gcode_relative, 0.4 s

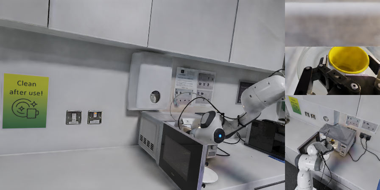R 754 152 133, 94 -7 -34, -8 -100 0, 88. Camera -123 937 480, 87 -49 -9, -48 -87 11

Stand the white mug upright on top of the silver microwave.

G91 G1 X-0.6 Y0.2 Z-0.4 A0.0 B0.2 C0.1 S47.4
